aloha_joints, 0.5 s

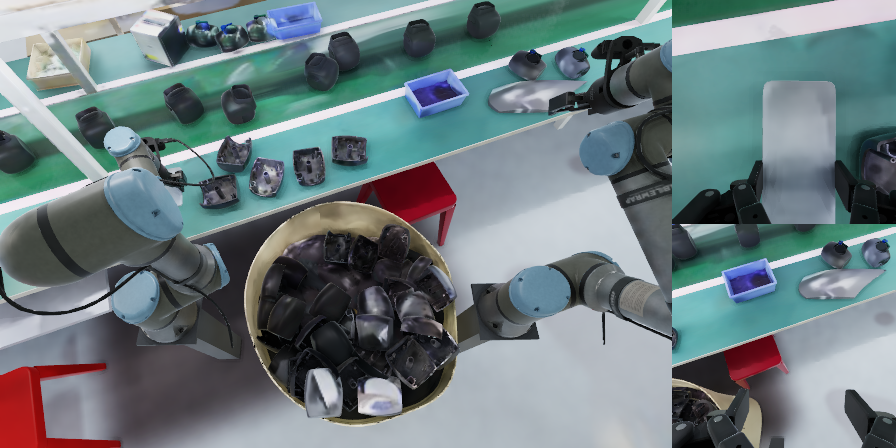R joints -73 -54 -112 -79 83 16, 367 -537 425, 47 0 -88, 0 -100 0, 88. L joints -61 -82 -144 -36 87 18, 379 519 71, 17 2 -99, 19 -98 1, 66. Camera -239 13 1098, 43 -1 -90, -1 -100 0
[-1.061, -1.432, -2.508, -0.634, 1.526, 0.311, 0.75, -1.266, -0.934, -1.958, -1.378, 1.445, 0.273, 1.00]

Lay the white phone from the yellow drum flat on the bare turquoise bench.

[-1.000, -1.441, -2.531, -0.596, 1.524, 0.386, 0.29, -1.266, -0.934, -1.958, -1.378, 1.445, 0.273, 1.00]
